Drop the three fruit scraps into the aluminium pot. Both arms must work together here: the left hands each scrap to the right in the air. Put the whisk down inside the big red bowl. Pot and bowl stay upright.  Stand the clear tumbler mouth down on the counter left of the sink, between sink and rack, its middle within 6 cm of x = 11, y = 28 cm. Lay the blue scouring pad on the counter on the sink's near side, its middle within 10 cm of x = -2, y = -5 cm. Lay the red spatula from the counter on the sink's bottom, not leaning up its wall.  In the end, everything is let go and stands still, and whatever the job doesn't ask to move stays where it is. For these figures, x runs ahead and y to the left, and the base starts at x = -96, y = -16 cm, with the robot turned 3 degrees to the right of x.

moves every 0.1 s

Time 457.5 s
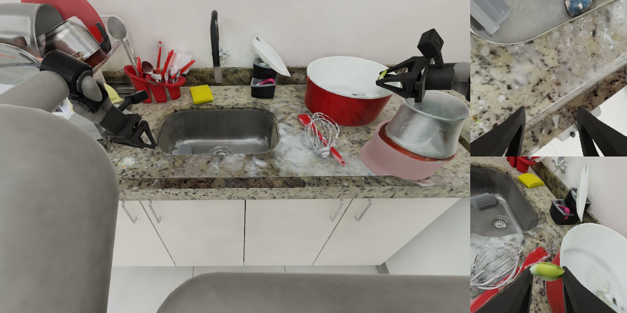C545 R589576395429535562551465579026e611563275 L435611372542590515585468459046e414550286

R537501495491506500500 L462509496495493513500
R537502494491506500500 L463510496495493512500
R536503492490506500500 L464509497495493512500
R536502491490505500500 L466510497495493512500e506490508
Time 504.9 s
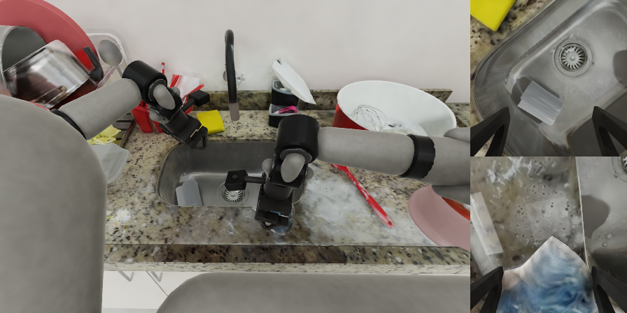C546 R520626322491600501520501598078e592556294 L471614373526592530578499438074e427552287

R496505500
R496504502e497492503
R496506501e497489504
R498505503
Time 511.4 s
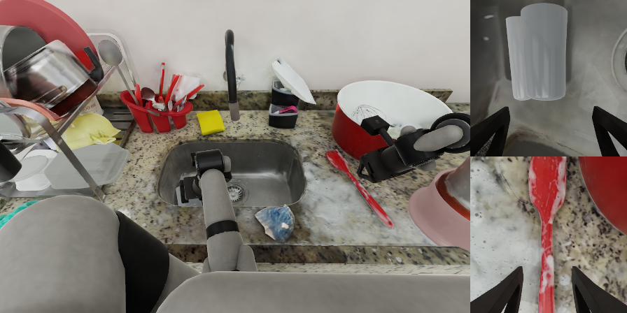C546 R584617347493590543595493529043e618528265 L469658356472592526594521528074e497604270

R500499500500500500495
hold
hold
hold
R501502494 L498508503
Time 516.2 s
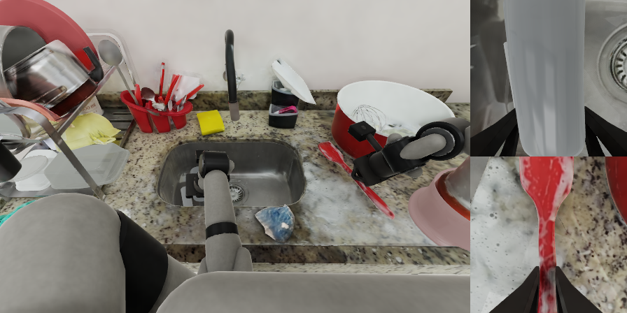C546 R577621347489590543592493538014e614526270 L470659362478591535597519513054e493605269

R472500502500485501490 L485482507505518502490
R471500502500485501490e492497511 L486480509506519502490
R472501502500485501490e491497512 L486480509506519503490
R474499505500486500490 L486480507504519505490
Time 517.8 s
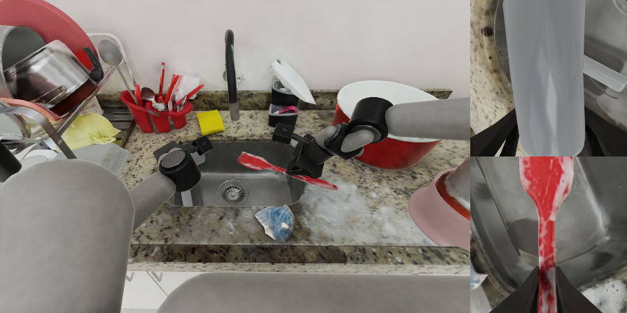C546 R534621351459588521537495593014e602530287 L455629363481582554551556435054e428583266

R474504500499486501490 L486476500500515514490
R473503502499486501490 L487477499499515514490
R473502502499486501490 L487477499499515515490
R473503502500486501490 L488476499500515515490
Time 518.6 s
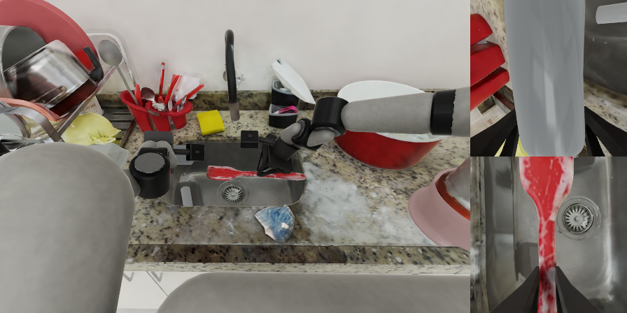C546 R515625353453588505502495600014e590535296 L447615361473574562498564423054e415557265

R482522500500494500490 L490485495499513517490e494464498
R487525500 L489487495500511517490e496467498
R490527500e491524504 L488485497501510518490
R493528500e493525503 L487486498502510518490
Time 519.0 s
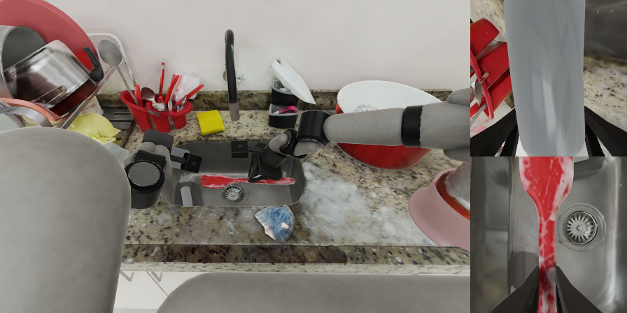C546 R510634354453588504498494600014e586543299 L446610359468567567471560426054e413547264

R495529499499502499490 L489491494500510518490
R496530499 L488493493499510518490
R494528500500502500490 L488492493499509518490
R496528501500503500490 L487491494500509518490
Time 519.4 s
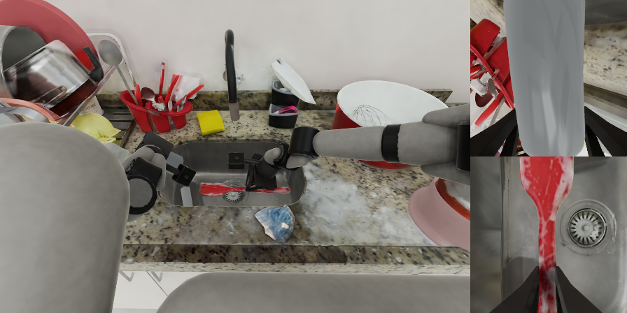C546 R508643354454589504500495600014e583550300 L443608357463559572450552431054e413542262

R495528500500502500490 L488493493499509518490e501479496
R494528500501502499490 L487494492499509519490e502479496
R494527500 L488488496500510519490
R494527500500502500490 L489486498501510518490
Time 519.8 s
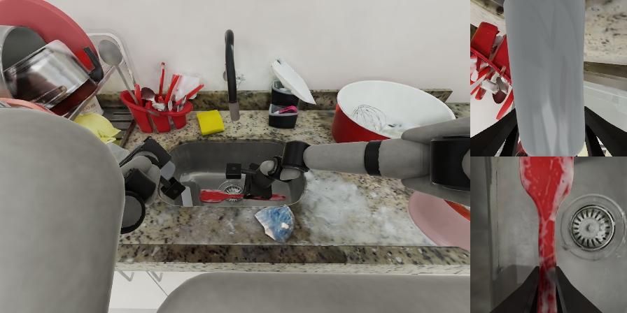C546 R507655354456589507503494600014e577558300 L440605354460548578428536441054e413536260

R495528500 L487490494500509518490
R494528499500502500490 L487495491499509518490
R494529498500502499490 L487494492499509518490
R493527499500502500490 L486492493499509519490
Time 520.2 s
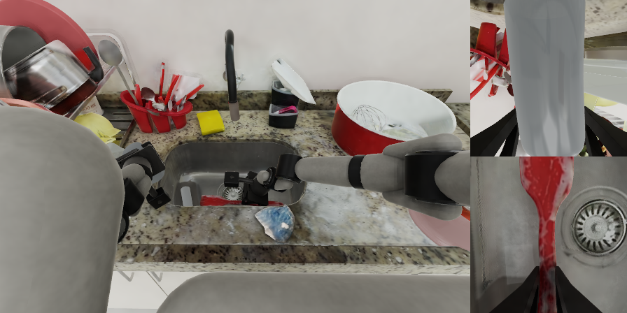C546 R505665355457590509506493600014e572564300 L437603351461538584414517452054e413531257

R493526499 L487493492499508518490
R495517498500501500490 L490495495499504511490
R497512496 L489504496499503508490
R498510498 L489509497500503508490
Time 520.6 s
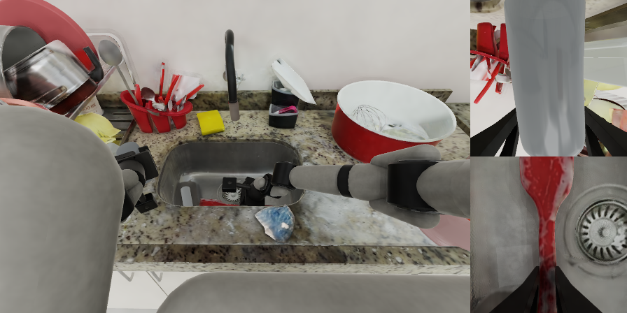C546 R503671355457590510507492599014e568568299 L434602350462532587409504459054e413529255

R499510499 L489512496499503507490
R501509498 L494513496499501503490
R500507498 L497509499
R500507498499500500492 L500508500
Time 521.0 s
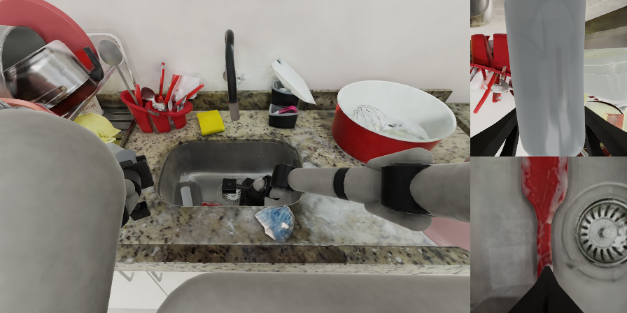C546 R503673356457590511507491599000e566570299 L431607349462531587408499460054e413531256

R500508497 L498506501
R500509496e499508496 L498506501
R500500500500500500500 L500500500
R500500500 L500500500
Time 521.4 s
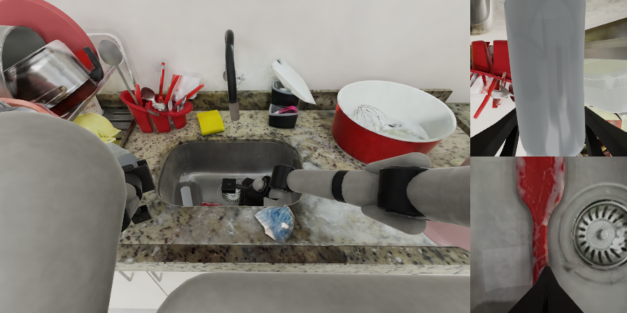C546 R503674357457589512508491599000e565571299 L431610348462532587408498460054e413533256

hold
R501503499
R502503498
R503502498
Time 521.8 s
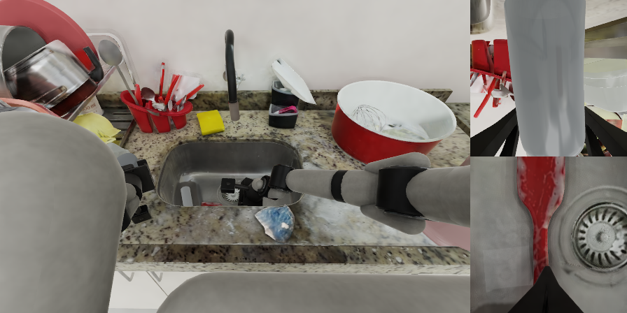C546 R502673357457589512507491599000e565571299 L431610348462531587408499460054e413533256

R503502498
R502503498499500500540 L499500501500500500522
R501502498500500500540 L498502502500500500522
R503501499500500499533 L498501502500500500521
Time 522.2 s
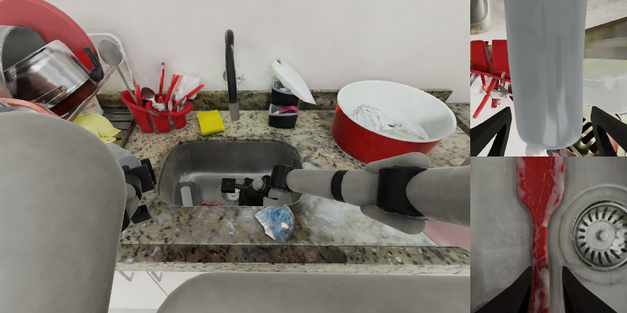C546 R503673357457589511507491599031e565571299 L431610349461531587408498460073e413533256

R500501498500500500513
R501490500 L502499498
R502480499500499499500 L503497494
R507469501500498496500 L504496491
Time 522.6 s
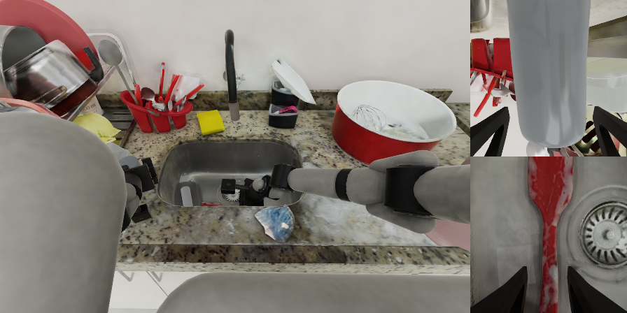C546 R503670355458590509506493600036e568569299 L432609348462530587408499461075e413533256

R511460508501497494500 L505497488
R513461508501496494500 L501497488
R515463505500496493500 L501496488
R517464503499496492500 L502496488
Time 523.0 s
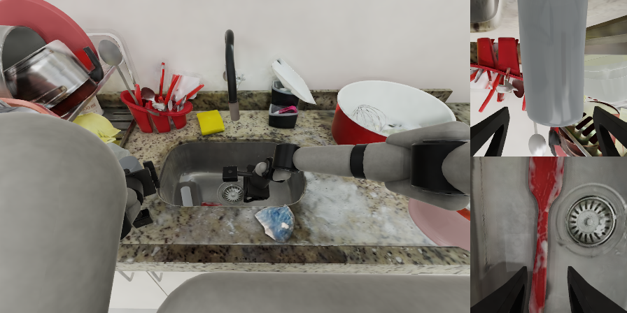C546 R508656356465594507500493600036e574559301 L434608344462531587408499461075e413532255

R516462505499495491500 L502496487
R510474505500497494500 L500497491
R509474503500497495500 L500497491
R512471499499496493500 L501496489
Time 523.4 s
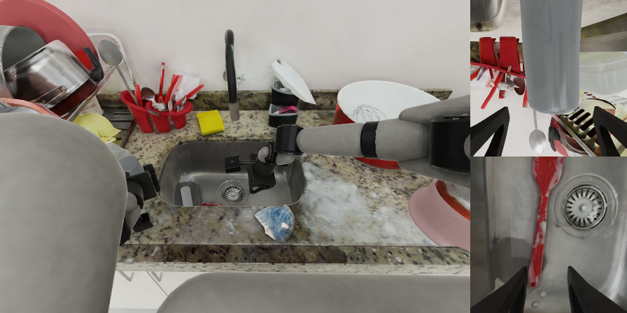C546 R513646357474596504494495600036e576549303 L435607341462531587408499461075e413530254

R516462503499495491500 L503496487
R510471507501497495500 L500497492
R509475504501497496500e505483499 L500497493
R510479498499497495500e506485498 L500497492e504491500
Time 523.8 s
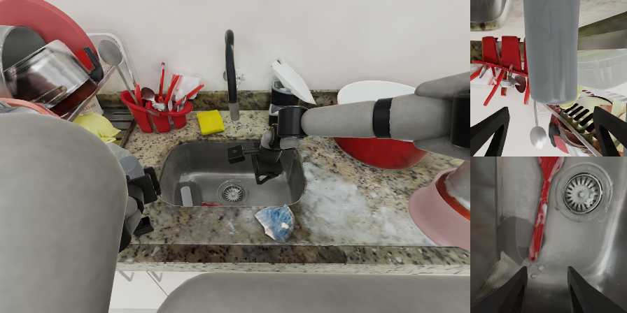C546 R517636357481598501489497599036e577540303 L436607338463531587408499461075e413529253

R511476500499497494500 L501497490e504491500
R509476505501498495500 L500493499
R506481503501498496500 L501492501
R505490500500498497500 L501498498
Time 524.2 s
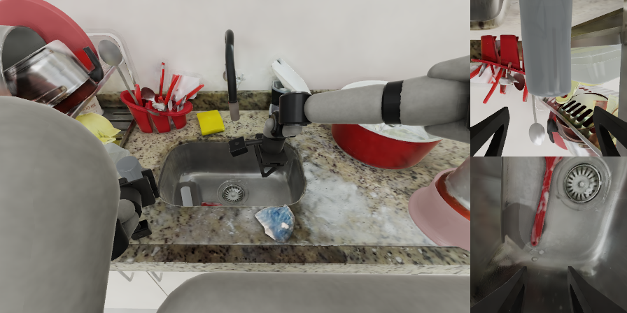C546 R520629358487599501486497599036e578535302 L436605336462530587408498460075e414527252

R504492500 L501499496
R504491500500499498500 L501499495
R504489500500499497500 L501499495
R503489500500498497500 L501499496
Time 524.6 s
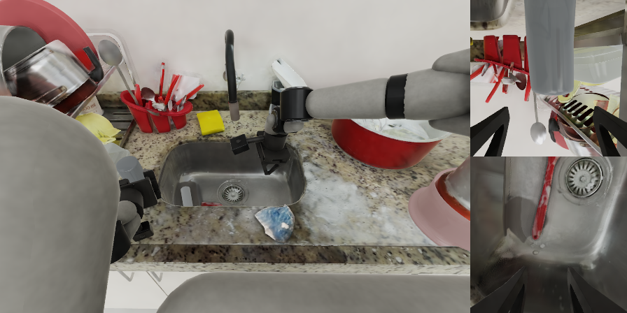C546 R521626358489599500485499599036e578533302 L437605336462530587408499461075e414526252

R503490500 L500499495e504494503
R502491500501498498500 L500499495e504493504
R502493500 L499496502
R501495500 L500493505
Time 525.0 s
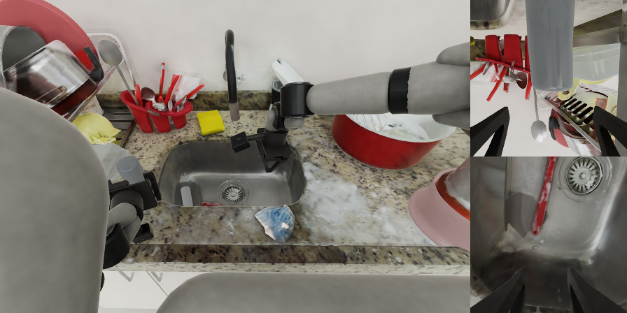C546 R522624358491600500484498599036e578531302 L438604334463530588408499461075e415525253

R501496500
R500497499
R500497499
R500498499
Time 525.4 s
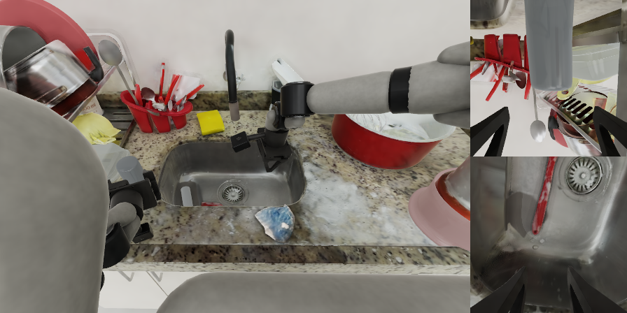C546 R522624358491600500484498599036e578530302 L438604334462530587408499461075e415525253

R500498500
R500498500
hold
hold
hold
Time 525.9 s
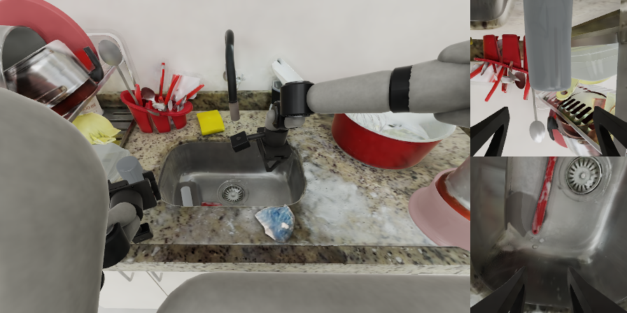C546 R522624358491600500483498599036e578530302 L437604334462531587408499460075e415525253

hold
hold
hold
hold
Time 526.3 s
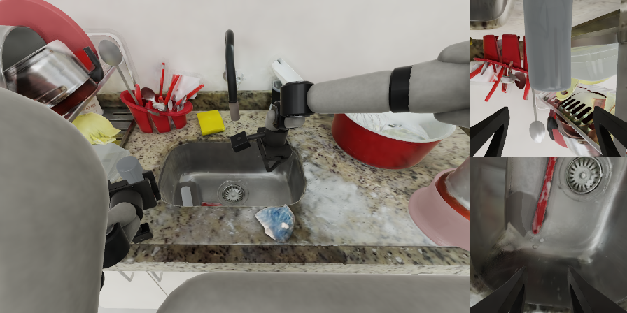C546 R522624358491600500483498599036e578530302 L437604334462531587408499460075e415525253

hold
hold
hold
hold
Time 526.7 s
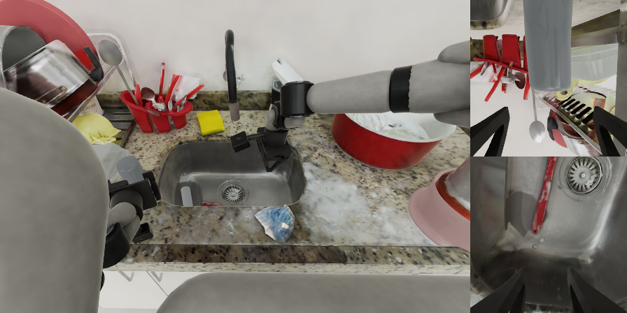C546 R522624358491600500483498599036e578530302 L437604334462531587408499460075e415525253

hold
hold
hold
hold
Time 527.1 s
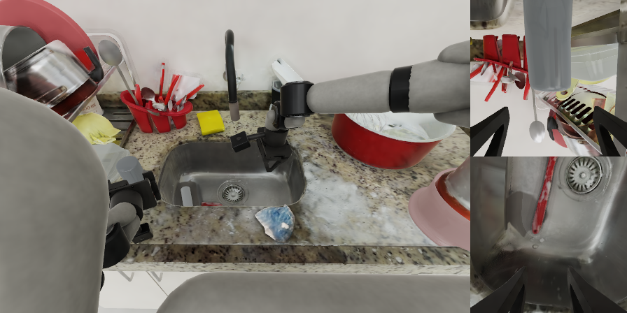C546 R522624358491600500483498599036e578530302 L437604334462531587408499460075e415525253

done
